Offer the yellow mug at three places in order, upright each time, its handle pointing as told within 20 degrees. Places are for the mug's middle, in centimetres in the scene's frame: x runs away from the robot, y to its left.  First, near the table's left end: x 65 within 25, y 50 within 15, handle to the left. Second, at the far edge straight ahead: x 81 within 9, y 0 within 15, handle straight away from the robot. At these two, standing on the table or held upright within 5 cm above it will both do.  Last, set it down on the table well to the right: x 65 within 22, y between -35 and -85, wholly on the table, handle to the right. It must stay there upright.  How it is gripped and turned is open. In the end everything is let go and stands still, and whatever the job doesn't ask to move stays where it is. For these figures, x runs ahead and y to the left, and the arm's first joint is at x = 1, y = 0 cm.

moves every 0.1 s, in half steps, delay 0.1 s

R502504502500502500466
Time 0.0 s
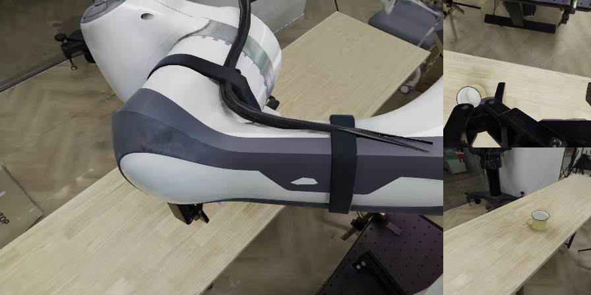C554 R500620308527596492445508417088e591537267

R502508506500502500466
R507526522500508504470
R512546539500514506480
R522578565499526510489
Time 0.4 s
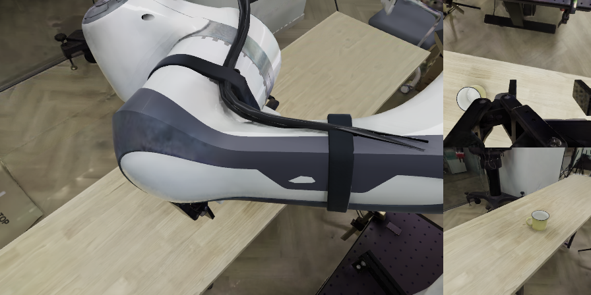C554 R501621310526596492444508417056e591537268

R529604584499534514500
R535622594499540516500
R539630596499542518500
R539632596501542520500
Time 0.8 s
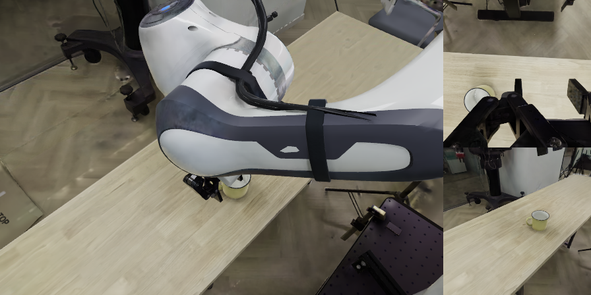C554 R505637325518598488431504428055e590537271

R537632594501544520500
R537630592503544520500
R535628594503544518500
R535628594505544518500
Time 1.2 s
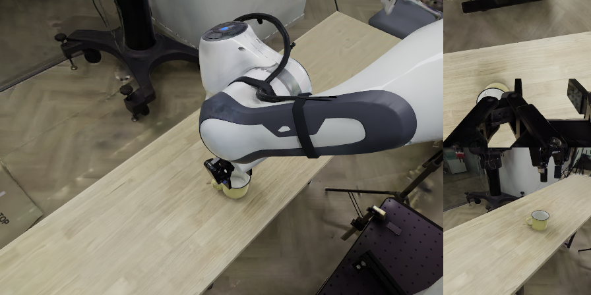C554 R511657340506599486418497443055e586538278

R533628596505544518500
R533628598505542516500
R533628600507542516500
R532628602507540516500
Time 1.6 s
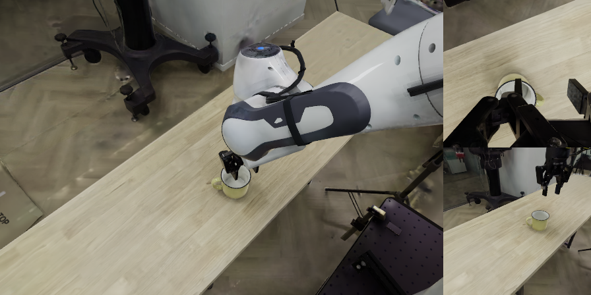C554 R516675356495599489408491462055e581541289

R533626600507538516500
R531616592507532514500
R527604588507528512500
R518578571508520508500
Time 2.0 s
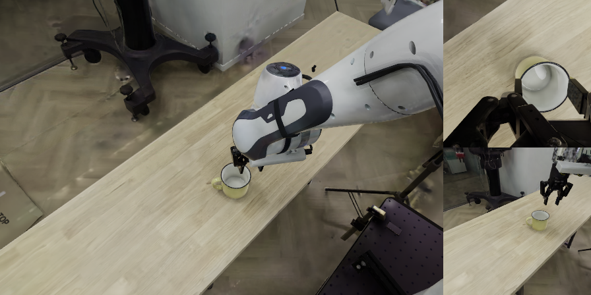C554 R521693369486599494403485480055e574547301

R511558557506516506500
R502536538506510506500
R499518524504506506500
R497506512
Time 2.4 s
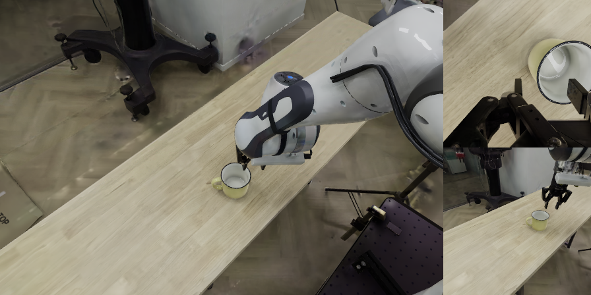C554 R523701376484599497402484487055e571552308

R498500506
R500500504
R500500504
hold
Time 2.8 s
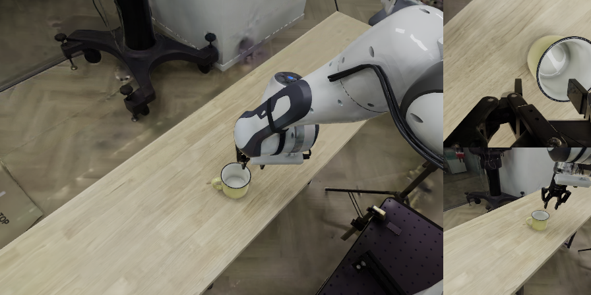C554 R522701376484599497402483487055e571553309

hold
hold
hold
R502502496
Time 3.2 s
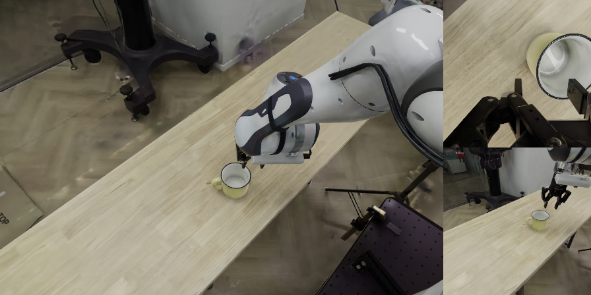C554 R523701377482598498402482487055e571553309

R502500496
R502500496
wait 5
R498502498
R498508498
R496526496
R492544494
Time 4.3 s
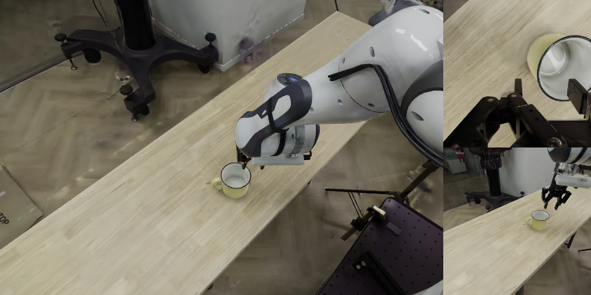C554 R523702376482598498402482487055e571554310

R490560493
R490570497
R488572501
R486568507
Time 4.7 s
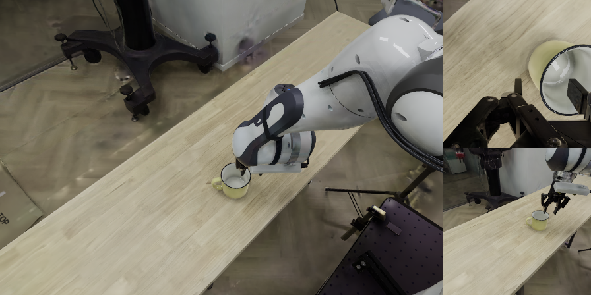C554 R522710374483598498402483487055e568557313

R483558511
R483548513
R485534513
R487524513
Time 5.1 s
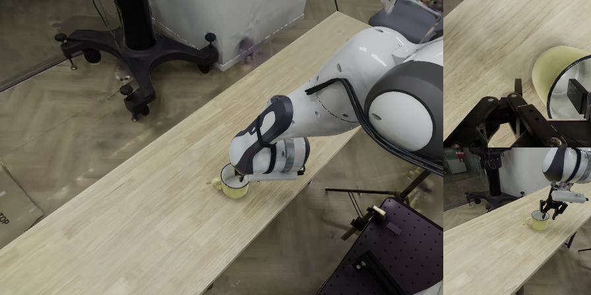C554 R521717374483599498402483487055e566561317

R489514511
R491508512
R491506510500500500460
R493506510500500500460
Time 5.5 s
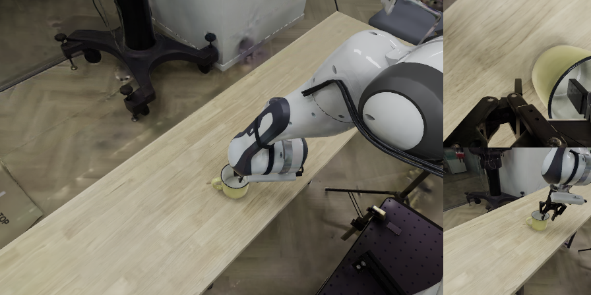C554 R521718374483599498402483487052e565563318

R494506508500500500460
R496506506500500500460
R496506504500500500468
R498504502500500500477
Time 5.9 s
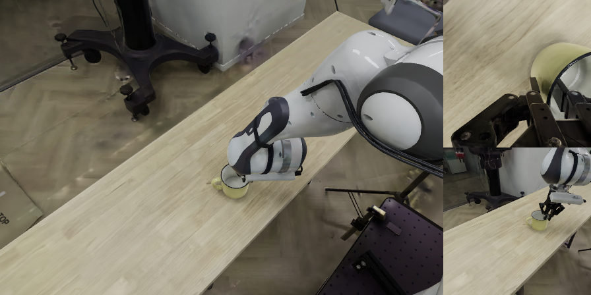C554 R520718375483598499402483487018e565563318

R498502500500500500487
R500502500500498500490
R500502500500498500490
R500502500500500500490
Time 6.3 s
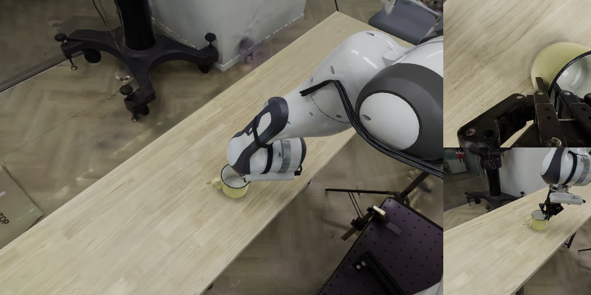C554 R520719375483598499402483487010e565563319

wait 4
R500494500
R500488500
R500474500
R500460500
R500454500
R500448498
R502450496
R504454494
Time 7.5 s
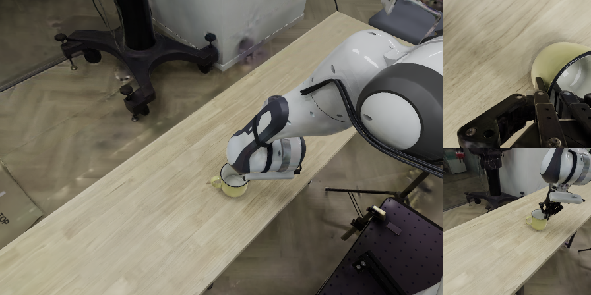C554 R519717376482598500403482486010e565563318

R507460490
R507464488
R507466488
R504472492
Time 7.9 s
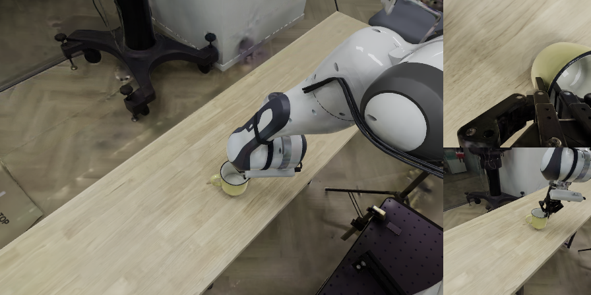C554 R519714376482598499403482486010e566561316

R504482494
R502492496
hold
R500506502
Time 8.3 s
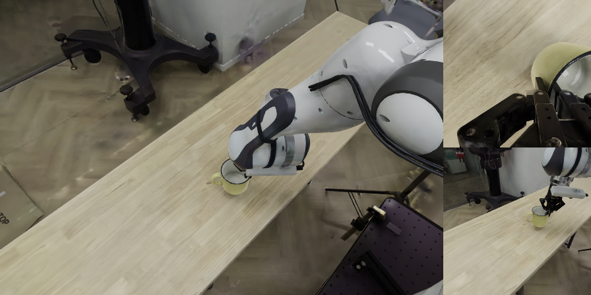C554 R520711375483598498402482487010e567559314

R498506504
R498506506
R498506506
R498504506
R498504506
R498504506
R498504506
R492504502
R488502499500498500490
R467498480500494500490
R448494463500490500490
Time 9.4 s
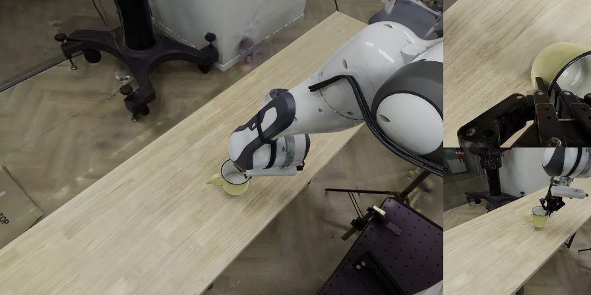C554 R519711374483599498403483486010e566559313

R415490435500484500490
R391486414500480500490
R371482397500478500490
R362478388500476502490
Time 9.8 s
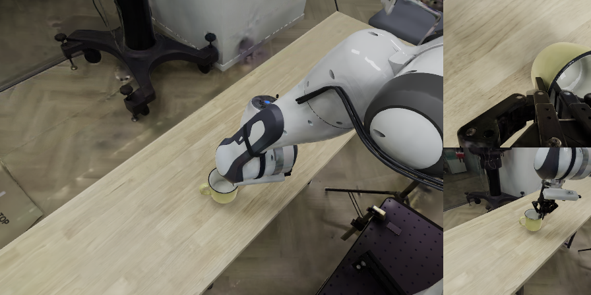C554 R505711364484599497404484476010e561559309

R360476386498474502490
R364476388498474502490
R366480390498474500490
R366484392498476500490
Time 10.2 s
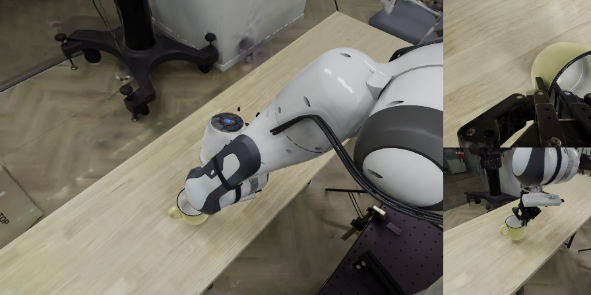C554 R486708348484599495408483465010e555559303

R364492394498476500490
R362500394498474500490
R359510396498474500490
R357514396498474500490
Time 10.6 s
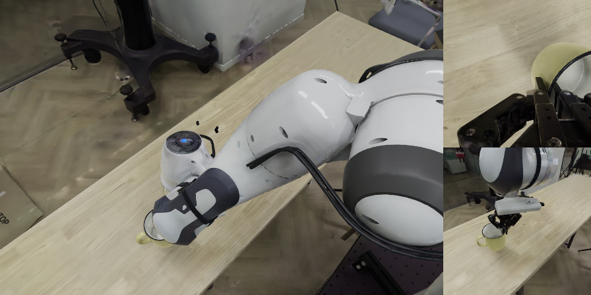C554 R463705329484599493415483450010e546562295

R356520394498474500490
R352522394498476500490
R351526396498476500490
R353528398498476498490
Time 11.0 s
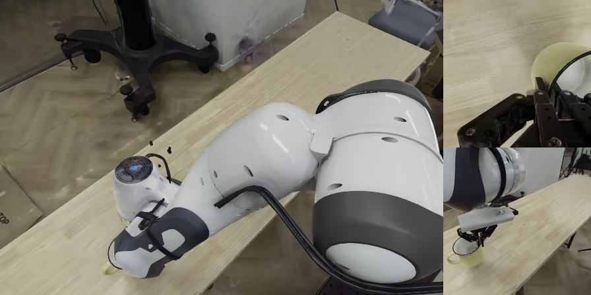C554 R442707312485599491423483439010e537569290

R365528408496478498490
R376528417496480500490
R401528438496484500490
R422528456498488500490
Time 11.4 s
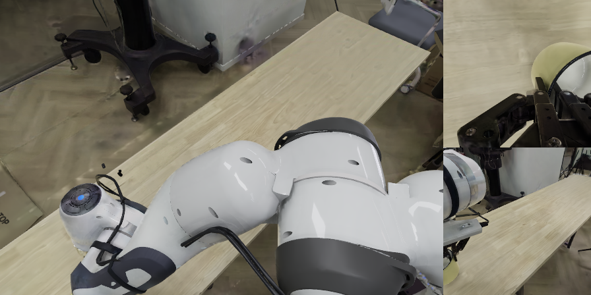C554 R424709298487599490430483431010e529578286

R449524473498494500490
R467518484
R482512491
R490508493
